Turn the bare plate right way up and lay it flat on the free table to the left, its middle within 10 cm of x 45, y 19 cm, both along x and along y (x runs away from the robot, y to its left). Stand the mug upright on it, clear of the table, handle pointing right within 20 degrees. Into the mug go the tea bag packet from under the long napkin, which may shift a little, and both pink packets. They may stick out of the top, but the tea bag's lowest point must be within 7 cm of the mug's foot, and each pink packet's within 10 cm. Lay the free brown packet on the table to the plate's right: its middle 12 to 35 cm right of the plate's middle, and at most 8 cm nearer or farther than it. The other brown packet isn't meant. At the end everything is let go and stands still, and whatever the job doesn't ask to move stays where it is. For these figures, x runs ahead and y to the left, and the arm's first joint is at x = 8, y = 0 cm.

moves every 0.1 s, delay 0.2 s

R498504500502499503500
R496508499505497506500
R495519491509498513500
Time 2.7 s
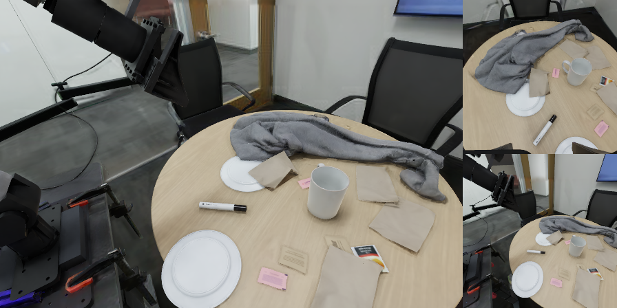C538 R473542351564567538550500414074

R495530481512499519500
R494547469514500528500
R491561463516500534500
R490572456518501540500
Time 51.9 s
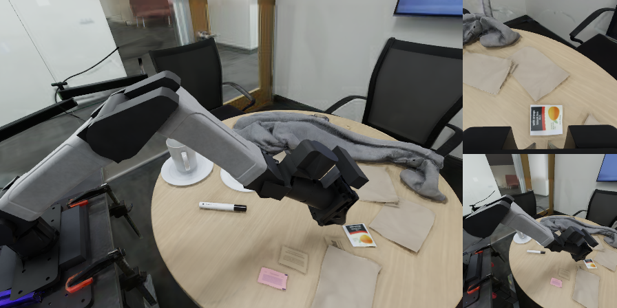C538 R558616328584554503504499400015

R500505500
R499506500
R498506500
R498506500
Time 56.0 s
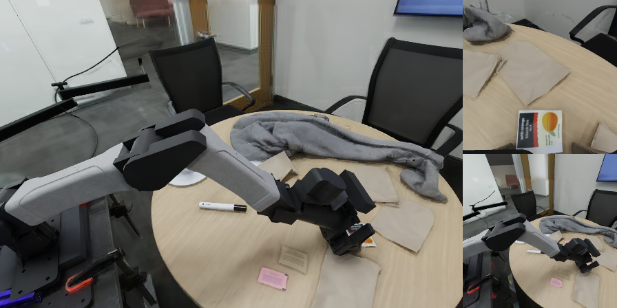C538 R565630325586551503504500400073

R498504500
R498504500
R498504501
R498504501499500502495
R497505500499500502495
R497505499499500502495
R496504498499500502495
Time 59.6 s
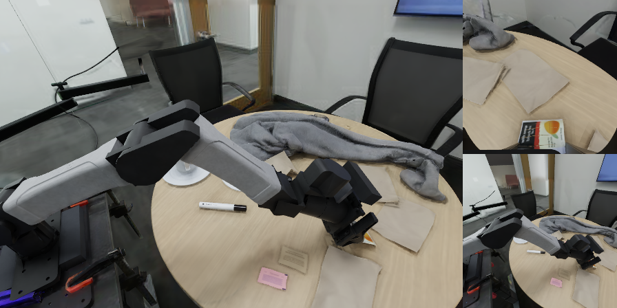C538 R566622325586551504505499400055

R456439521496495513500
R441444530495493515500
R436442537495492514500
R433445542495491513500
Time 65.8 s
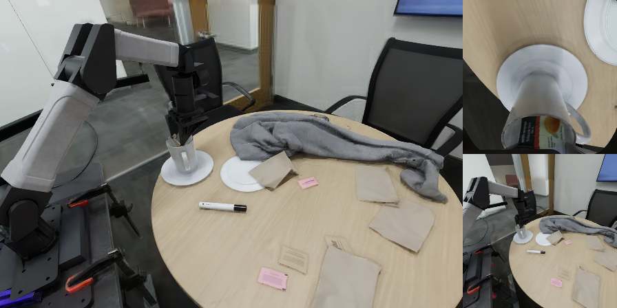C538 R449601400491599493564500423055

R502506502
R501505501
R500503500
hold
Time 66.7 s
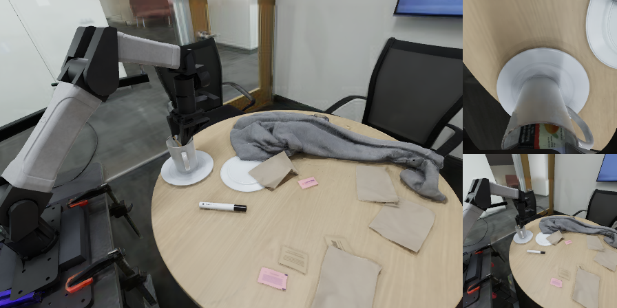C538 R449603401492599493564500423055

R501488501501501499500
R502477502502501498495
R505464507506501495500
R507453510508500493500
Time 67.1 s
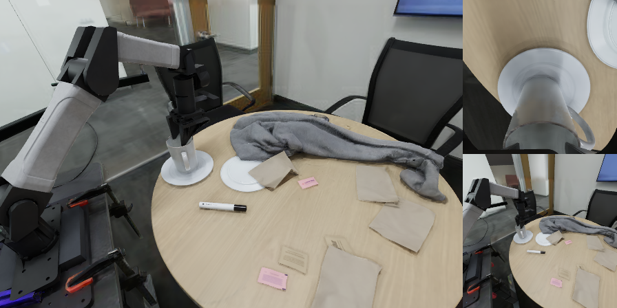C538 R449603401492599494564500423060

R514441510514500488500
R521431511520499484500
R549438500522502477500
R576451490522504471500
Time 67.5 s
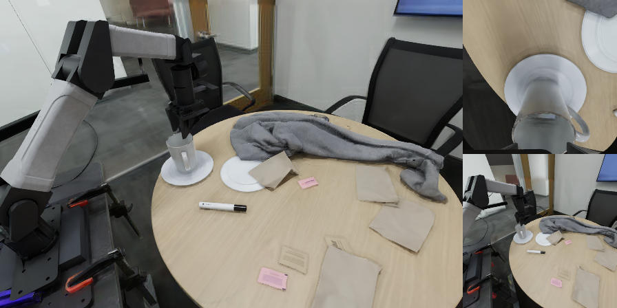C538 R451594404498600500564502423061

R593473480519507470500
R600487474517509470500
R592500476514507473500
R582503482513505474500
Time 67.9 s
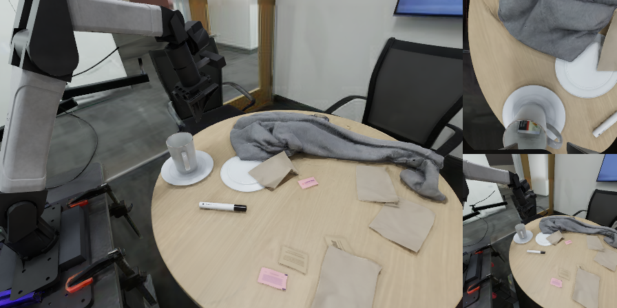C538 R469582400521596519560503420061

R576506487513504475500
R572506487513503475500
R573504485513504475500
R574502484513504475500
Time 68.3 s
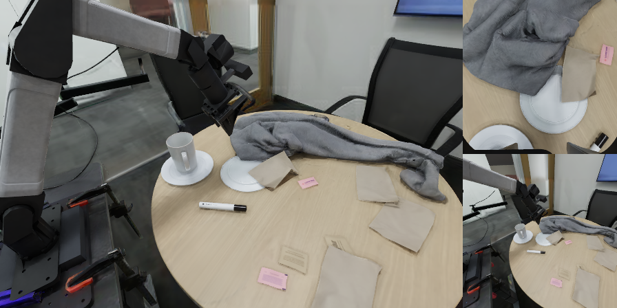C538 R492590391541588525552499415061

R574503483513505475500
R572509482512504476500
R568521478510504479500
R565527476509504481500
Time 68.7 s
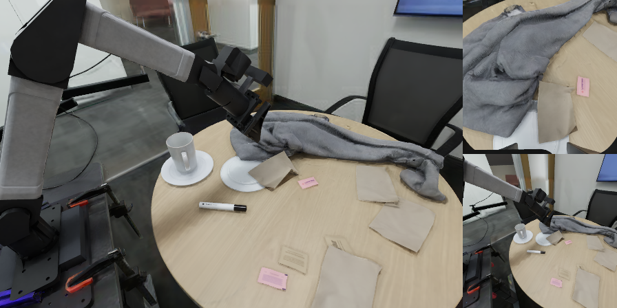C538 R512592385561573531546499411061

R560534475507503485500
R555537475505501489500
R548534480503499493500
R544526485502498495500
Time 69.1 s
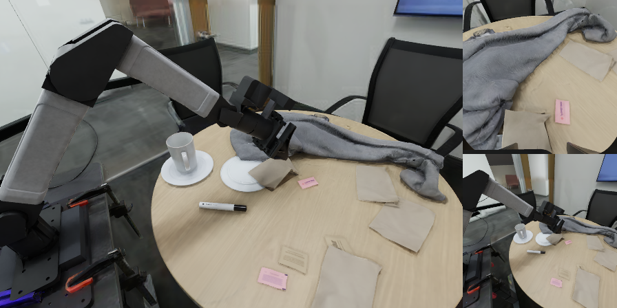C538 R531605377573561530539499408061

R534511491501498495500
R526502495501498496500
R515497498501498497500
R509497498501498498500
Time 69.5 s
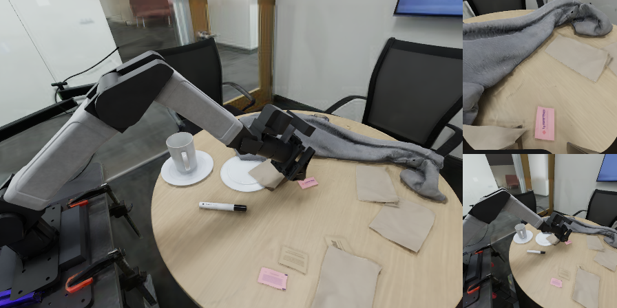C538 R542617371575559529537499407061

R505499496
R504501495
R504501495
R504500495
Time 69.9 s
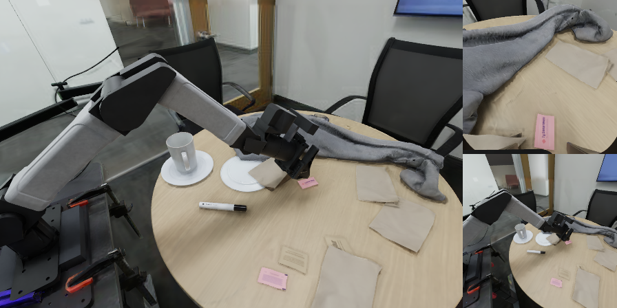C538 R544616372576558530538500407061

R504500495
R503499496
R502499498
hold
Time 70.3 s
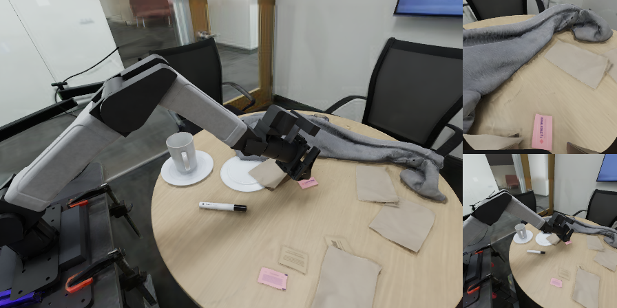C538 R545616371575558531538500408061

R500499502
hold
R501503502500500500460
R503507503500500500460
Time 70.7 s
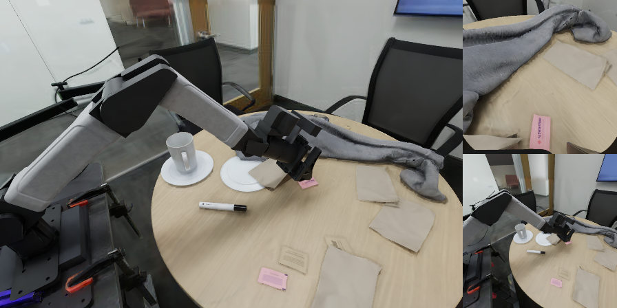C538 R545616370575558531539499408061

R508515505500500500465
R511522506499500501487
R512525506499500501507
R510525505
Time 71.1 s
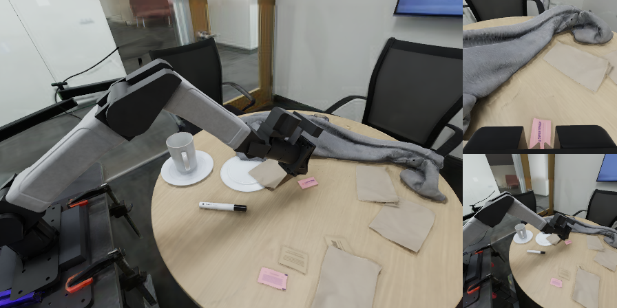C538 R548618371576557532539499408009

R504522503499500502500
R501519501
R497517500
R497515500
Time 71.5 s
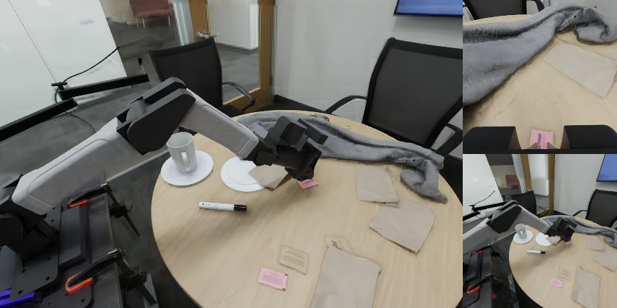C538 R552625373577555532539499408012

R496513500
R497512500
R498509500
R498507500
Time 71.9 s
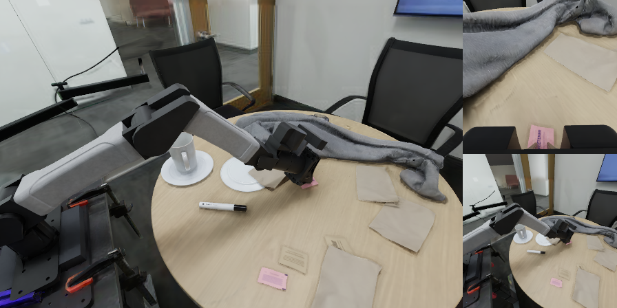C538 R552629373576557531539499408012

R497506500
R497506500
R497506499
R496506499
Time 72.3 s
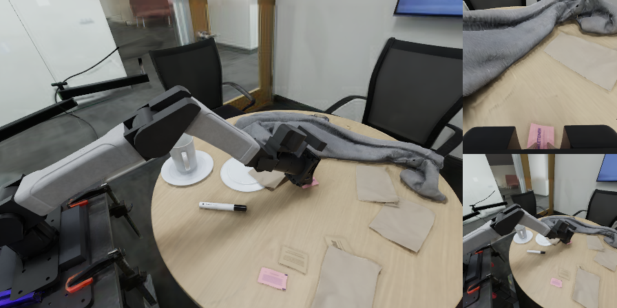C538 R552630373576556532539499408012

R496506499
R496506500
R496506499
R496506499
R497505499
R497505499
R497505499
R497505499
R497505499
R497505499
R497505499
R497504499
R497504498
R497504498
R497504499
R497504499
R497504498
R497504498
R498504499
R497504499
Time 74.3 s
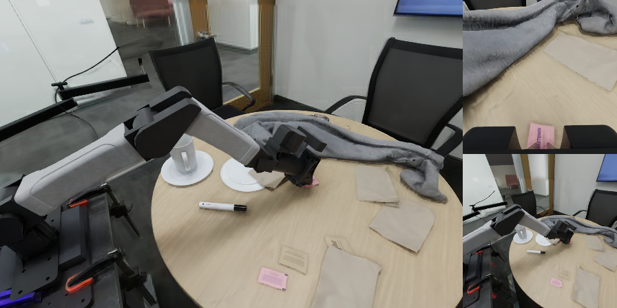C538 R552630373577556532539499408012

R498503499
R498503499
R498503496
R499504494
R501503489
R503504482
R505504476
R507504471
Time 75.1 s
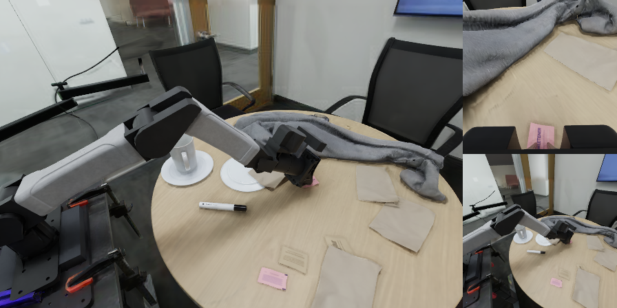C538 R552630373577556532539500408012

R507503470
R507504469497502501500
R506504472497503501500
R505503474497504501500
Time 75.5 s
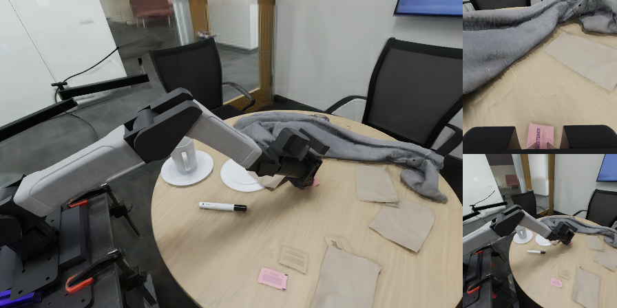C538 R553630372575555536542502409012

R512483480498504496500
R520464483499504492500
R525446485500504489500
R530428487502505486500
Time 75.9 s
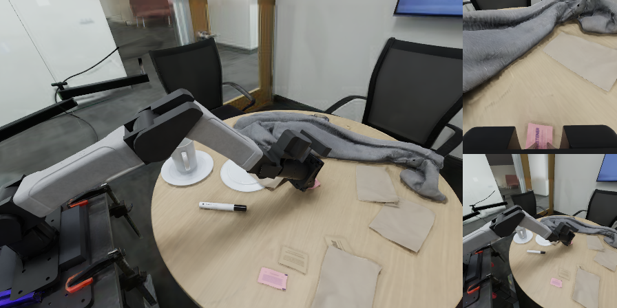C538 R553630371575555537543503410012

R529412488503506484500
R529397492505507482500
R517404497505508484500
R505416500504509486500
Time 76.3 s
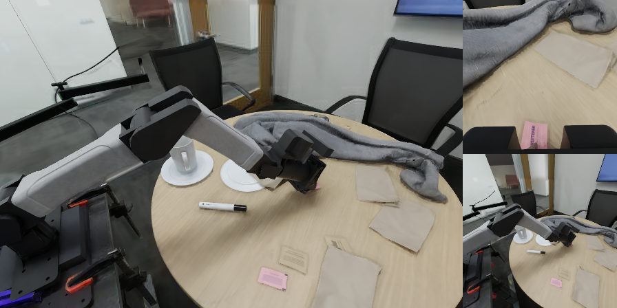C538 R553628366575557533540501408012

R492435501504510490500
R486451502504510493500
R488469507503506495500
R493480509503504495500
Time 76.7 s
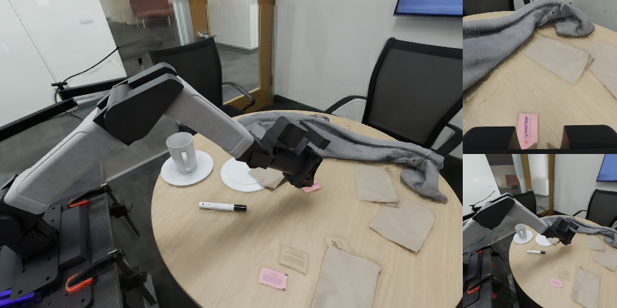C538 R546620361576560525532498405012

R508470510504503491500
R518461509505502489500
R526454511506502487500
R527453512506502486500
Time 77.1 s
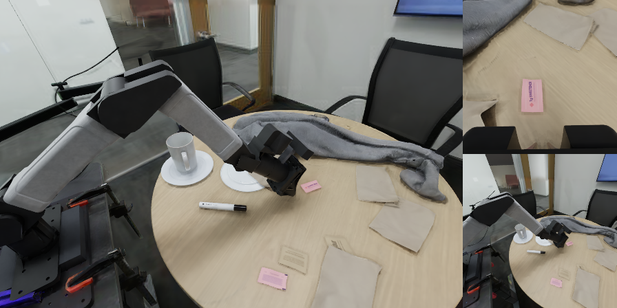C538 R536628360571567521530498405012

R527452512506501486500
R527452512506501486500
R526453512507501486500
R525456512506501487500
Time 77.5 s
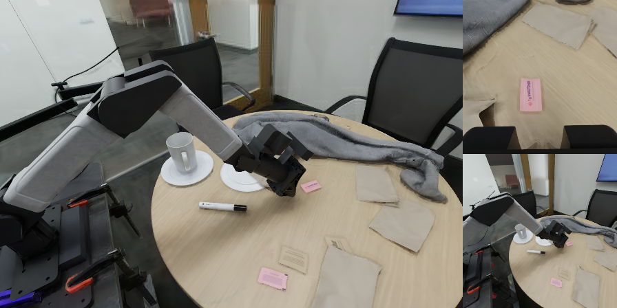C538 R536628360571567520529497404012

R520464510505500490500
R512480506503500494500
R502497502
R495510499
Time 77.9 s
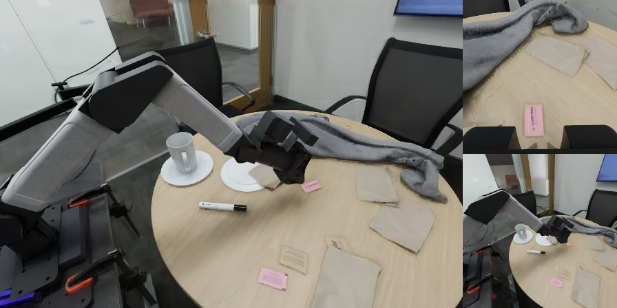C538 R543615363579557522528499404012

R493514497498500504500
R493514497498499504500
R493514498498499504500
R493513497498500504500
R493513497498500504500
R494512498499500503500
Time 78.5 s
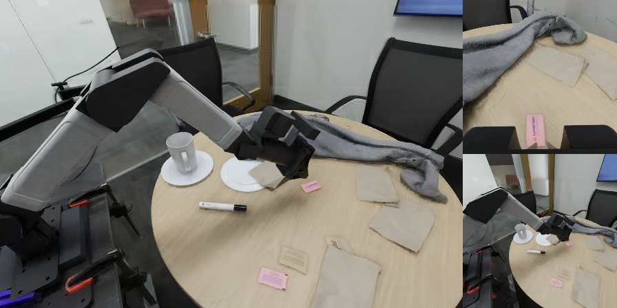C538 R544613364581554523528500404012

R495510498
R496509499
R496509499
R497508499
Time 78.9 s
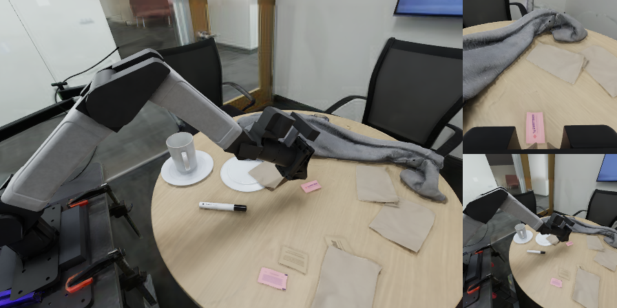C538 R544614363580556523528500404012

R498506499
R499503500
hold
R501498500
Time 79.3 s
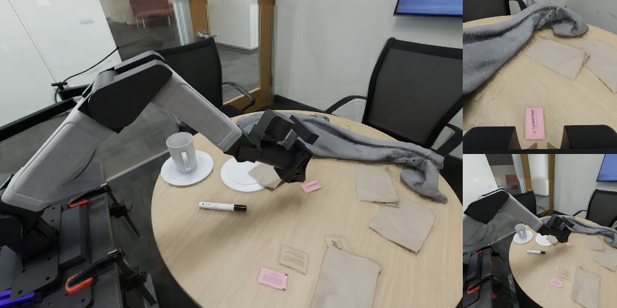C538 R543616363579557522528499404012

R501498500
R501503502499499501540
R501508503499499503540
R505516509498498505535
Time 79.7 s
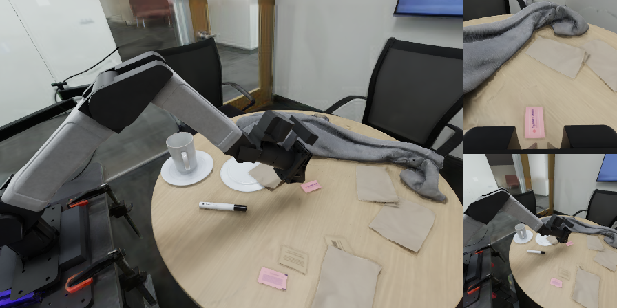C538 R543616363579557522528499404018

R510520514498497506513
R515518518499497505500
R516515518499497503500
R514511512500497501500
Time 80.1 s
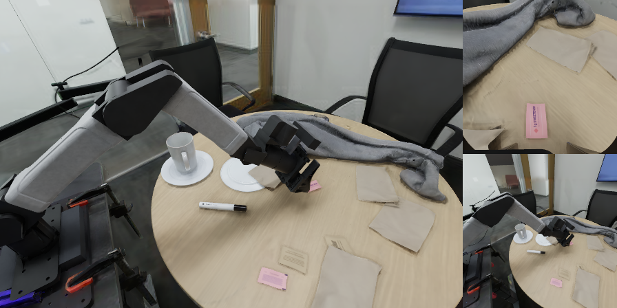C538 R544623365576562522529499404060

R511508507
R507506503
R508504501
R508502500
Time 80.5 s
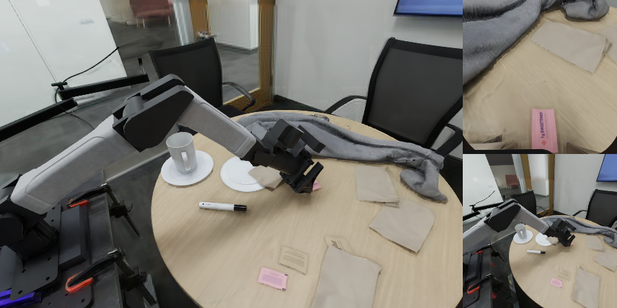C538 R547629368574563523530499405060

R508502499
R507501499
R506503499
R505503500
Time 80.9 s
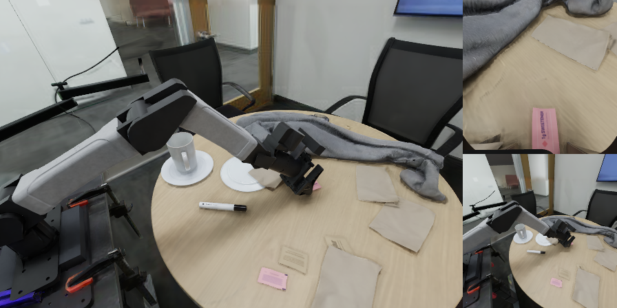C538 R548631369574564523530499405060

R505502500
R505503500
R505503500
R505503500
R503503500
R501503499
R500502498
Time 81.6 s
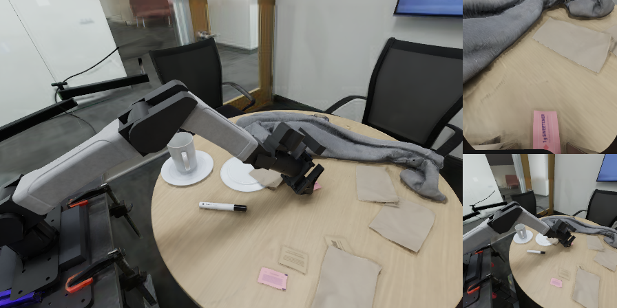C538 R548631369574563524531500405060

R500503498
R500502498
R500503498
R499503498
R499503498
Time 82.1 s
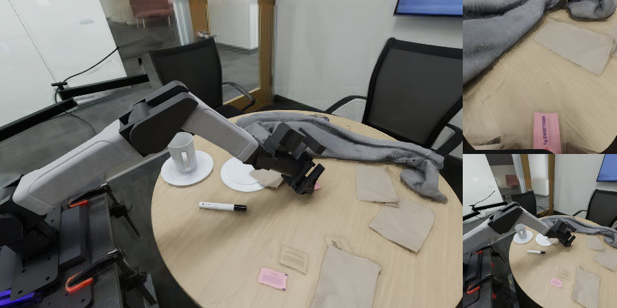C538 R549631370574562525532500405060

R499502497
R499503498
R499502498
R499502498499501501495
R499501499499501501495
R499501498499501501495
R499501498499501501495
R499501498499501501495
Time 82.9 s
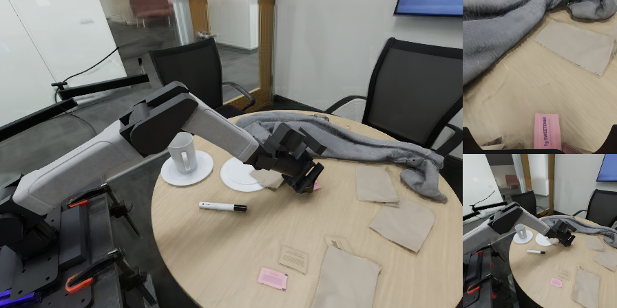C538 R549631370574562526533500405053

R498501498499501501495
R498501498499501501495
R498501498499501501495
R498501498499501501495
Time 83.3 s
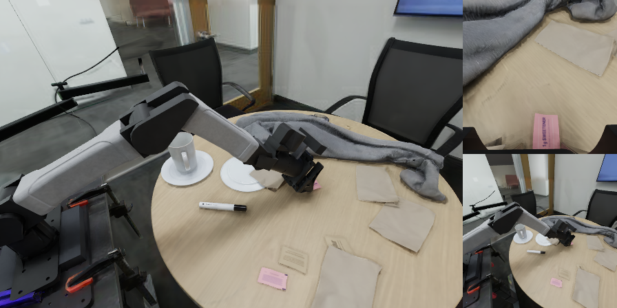C538 R549631370575562526533500405043

R498501498499500501495
R497501498499500501495
R497501498499500501495
R497501498499500501495
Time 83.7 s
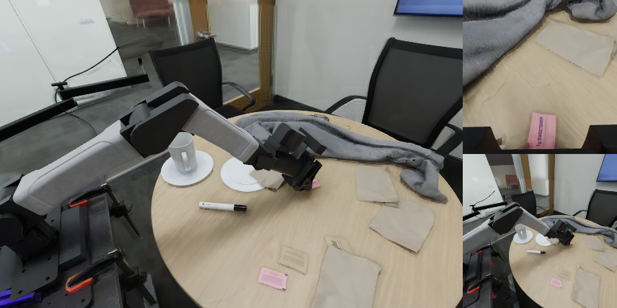C538 R549631370575561526533500405033

R497501498499500501495
R497501498499501501495
R497501498499501501495
R497501498499501501495
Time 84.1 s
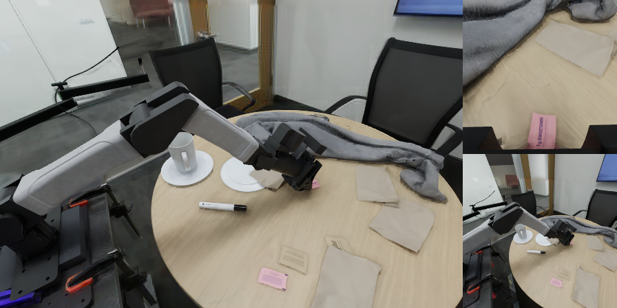C538 R549631370575561526533500406031

R497501498499501501509
R505482502501501497500
R513463505503501493500
R518445507504500490500
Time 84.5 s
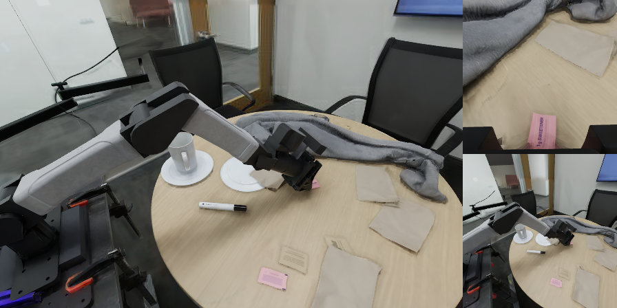C538 R549631370575561526533500406031

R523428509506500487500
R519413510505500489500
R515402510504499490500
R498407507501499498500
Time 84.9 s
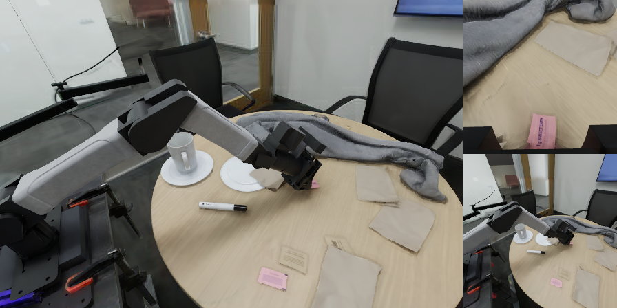C538 R549628370575562525532499405031

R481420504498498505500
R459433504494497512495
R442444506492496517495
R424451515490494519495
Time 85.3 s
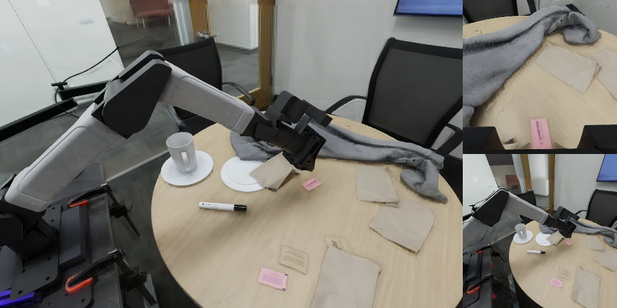C538 R547608369573564524532499405027

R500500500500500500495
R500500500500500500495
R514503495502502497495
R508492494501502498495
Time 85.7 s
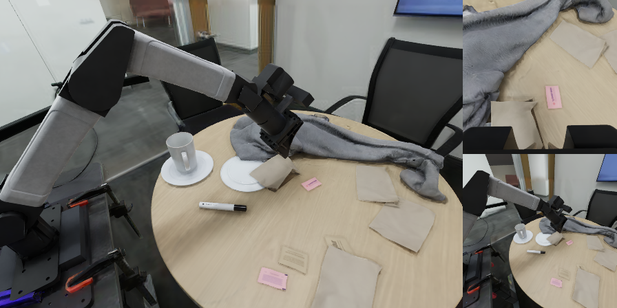C538 R532602372561577521538496407015

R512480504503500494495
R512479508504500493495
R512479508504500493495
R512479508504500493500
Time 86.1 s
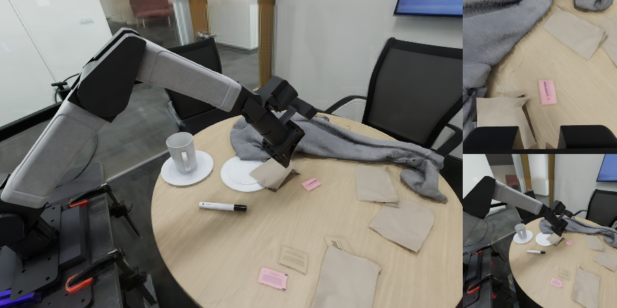C538 R531607368558579519536495407004

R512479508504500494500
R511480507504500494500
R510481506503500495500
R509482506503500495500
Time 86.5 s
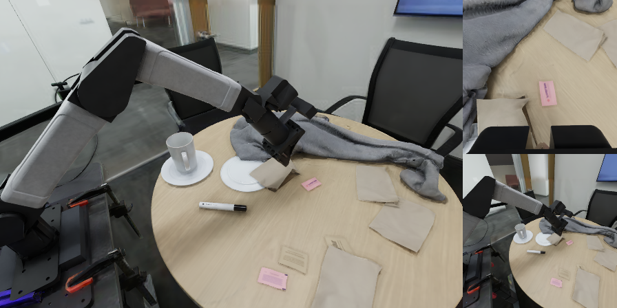C538 R532607369559578519536496407000

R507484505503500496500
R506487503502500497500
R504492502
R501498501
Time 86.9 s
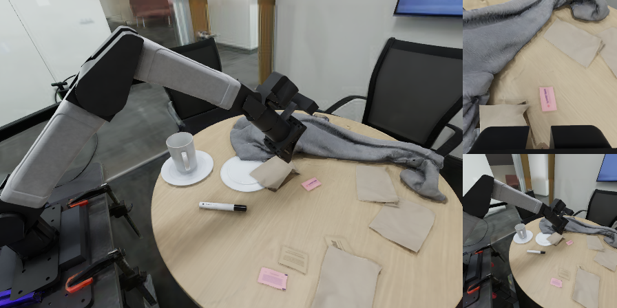C538 R534603370562576520536496407000

R498503500
R496505499
R497505498
R504507501501498499540
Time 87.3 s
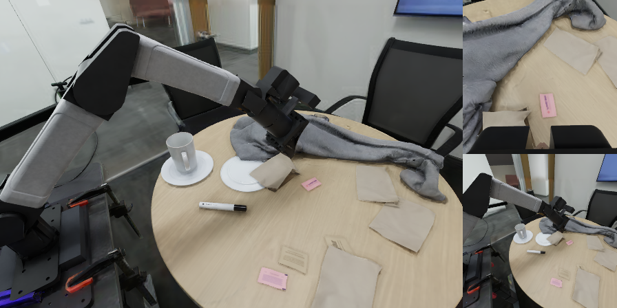C538 R536601370564574521535496407000

R512508504503496496540
R525517506505494493540
R536528506507492491518
R540541501506493492500
R536553496504494495500
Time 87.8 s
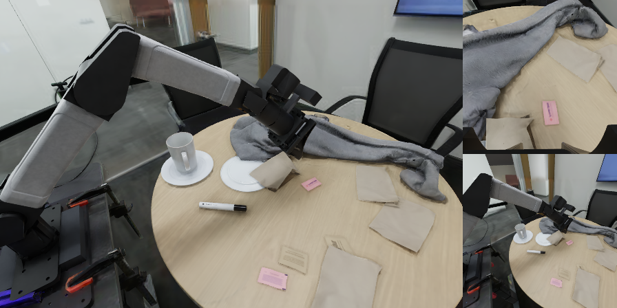C538 R539599373567569526538498407049

R522552494501496499500
R513543495500497501500
R505529499500497501500
R503520500500497500500
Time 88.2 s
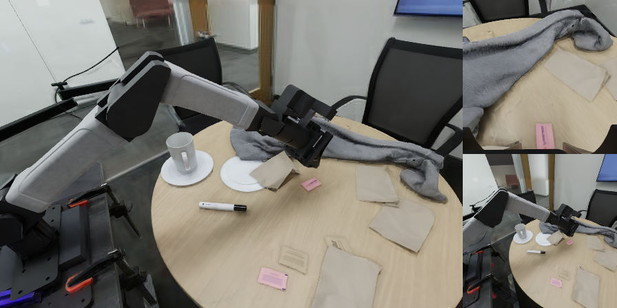C538 R550608372571564531540500409051

R501518499
R499520498
R498522497498498502500
R498522496498498502500
